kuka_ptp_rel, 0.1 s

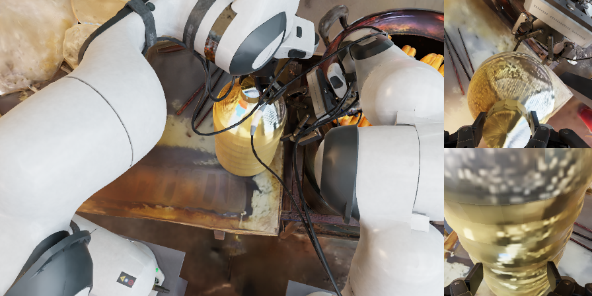R joints 33 25 -30 -125 63 103 -151, 445 -35 157, -30 75 -59, 93 37 0, 82. L joints -11 -16 -15 -130 -4 112 12, 412 43 364, -1 1 -100, -59 -80 0, 59. Camera -4 3 1106, 34 9 -94, 25 -97 0

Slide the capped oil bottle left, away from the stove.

R: PTP_REL {A1 0.56, A2 -0.69, A3 0.65, A4 -0.90, A5 0.72, A6 1.08, A7 0.32}
L: PTP_REL {A1 -0.04, A2 -1.38, A3 0.65, A4 -1.25, A5 0.13, A6 -0.13, A7 0.85}
L: GRIP(19.6)
